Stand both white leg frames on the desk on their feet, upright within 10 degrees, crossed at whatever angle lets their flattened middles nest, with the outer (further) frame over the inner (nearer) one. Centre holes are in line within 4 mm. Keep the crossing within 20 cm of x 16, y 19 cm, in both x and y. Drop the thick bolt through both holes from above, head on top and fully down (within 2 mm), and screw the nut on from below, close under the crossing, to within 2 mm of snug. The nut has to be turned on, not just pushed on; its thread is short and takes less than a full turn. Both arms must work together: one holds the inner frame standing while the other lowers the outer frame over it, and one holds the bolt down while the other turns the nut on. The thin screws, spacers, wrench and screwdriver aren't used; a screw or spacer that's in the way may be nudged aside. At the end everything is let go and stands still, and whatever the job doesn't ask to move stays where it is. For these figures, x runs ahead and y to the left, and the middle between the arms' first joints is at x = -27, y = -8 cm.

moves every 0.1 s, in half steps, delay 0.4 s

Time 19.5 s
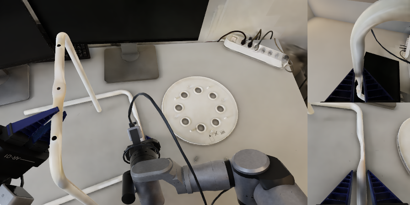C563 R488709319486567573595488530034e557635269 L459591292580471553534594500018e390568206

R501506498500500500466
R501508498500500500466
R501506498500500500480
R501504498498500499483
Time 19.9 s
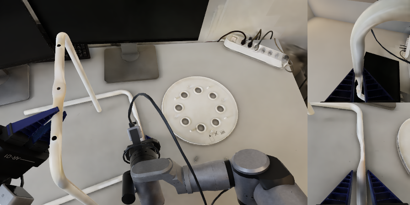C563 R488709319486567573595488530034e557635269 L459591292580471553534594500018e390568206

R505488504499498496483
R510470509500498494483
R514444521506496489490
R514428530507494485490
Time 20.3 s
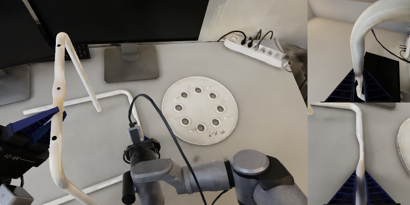C563 R488709319486567573595487530018e557635269 L459591292580471553534594500018e390568206

R514408536508492482490
R516394541511492478490
R514388540511492478490
R509388537512490476490
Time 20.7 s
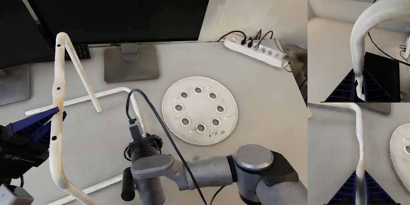C563 R492701322490567573592479532018e558630273 L459591292580471553534594500018e390568206

R505384537514490475490
R503384535514490475490e483418528
R500384532514488475490e481412525
R498382533517486474490
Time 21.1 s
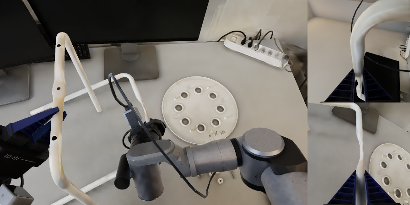C563 R496680330497563577585460536018e558618279 L459591292580471553534594500018e390568206

R493384529517486474490
R489384528517488472490
R485388527519486473490e475410500
R484392524521484473490e478408497
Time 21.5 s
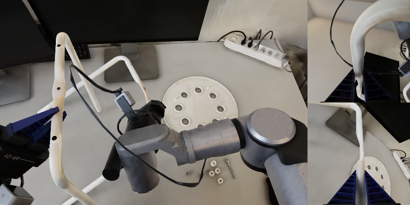C563 R497657336502556583571441538018e554603284 L459591292580471553534594500018e390568206

R484398524523482474490
R479408520521480475490
R477418520520478477490
R475424519521478480490e499442489
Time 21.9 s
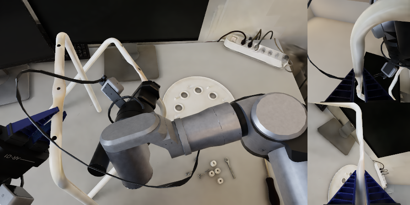C563 R495635341504544590553423536018e550589284 L459591292580471553534594500018e390568206

R475436517521476481490e505448491
R475438519523474480490
R477446520520474483490
R474450517519472485490
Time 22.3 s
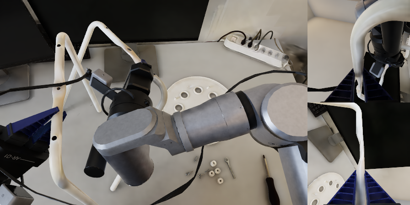C563 R490620345496532595533411531018e550577283 L459591292580471553534594500018e390568206

R475444519520470490490
R475442519518468489490e557496506
R477440520518468491490e565502506
R479448519514468496490
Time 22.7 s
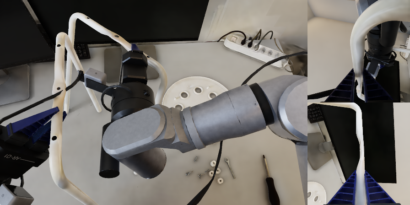C563 R484609349480519596516404522018e555571282 L459591292580471553534594500018e390568206

R477450520514468496490
R478452522516468497490
R478458522516466497490e553512498
R484464524513468498490e549520499
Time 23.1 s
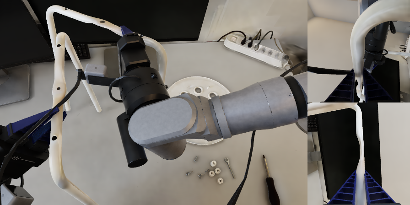C563 R479598352457510590505401513018e565569283 L459591292580471553534594500018e390568206

R480468523513468500490
R478466522515468501490
R488478519510480501490
R497486516506490502490
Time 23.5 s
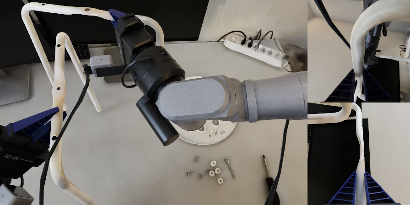C563 R473590356436503576499400503018e575570282 L459591292580471553534594500018e390568206

R494488506504490501490
R494488504504492501490
R494488504505494504490
R494490504503494503490
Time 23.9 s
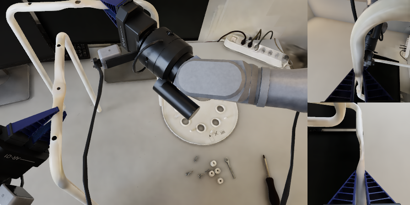C563 R469586359423498564499400496018e580575283 L459591292580471553534594500018e390568206

R494492504504494501490
R496488505504494501490
R496490505
R497490503503496503490
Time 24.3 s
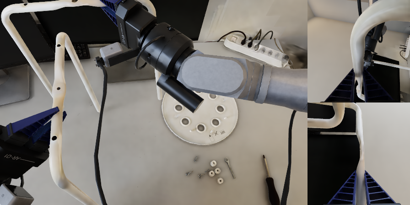C563 R467586359420496559500400494018e580578283 L459591292580471553534594500018e390568206

R494492500506494502490
R495494503506494502490
R495490503505494504490
R494492504503494503490
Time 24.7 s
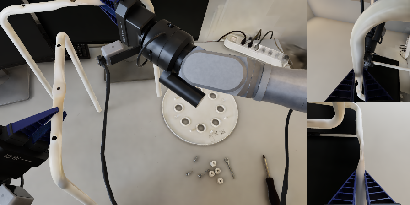C563 R466585360417495556500400491018e580582284 L459591292580471553534594500018e390568206

R494492504503496503490
R499492504
R500492500
R500492500
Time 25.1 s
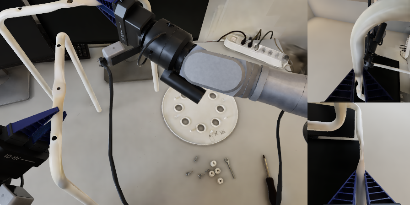C563 R464585359414493551501401488018e580587284 L459591292580471553534594500018e390568206

R500492500
R500492500
R500492500
R500492500
